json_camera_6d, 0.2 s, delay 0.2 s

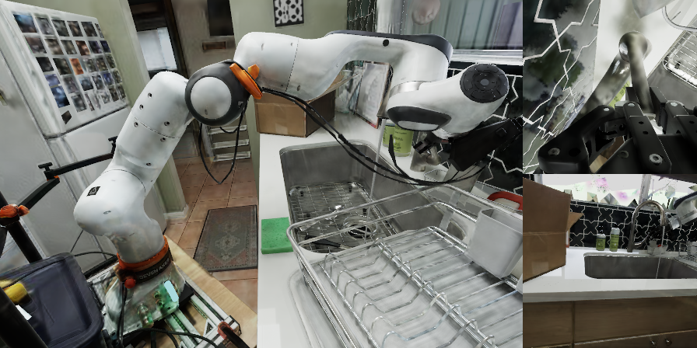R 485 -87 732, 36 19 92, -77 61 18, 18. Camera 683, -11 -89 -44
{"arm": {"position": [0.485, -0.087, 0.732], "rotation": [0.528, 0.768, -0.361, -0.771, 0.612, 0.176], "gripper": 0.018}}

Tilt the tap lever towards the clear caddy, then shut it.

{"arm": {"position": [0.490, -0.081, 0.724], "rotation": [0.562, 0.793, -0.235, -0.782, 0.602, 0.162], "gripper": 0.000}}
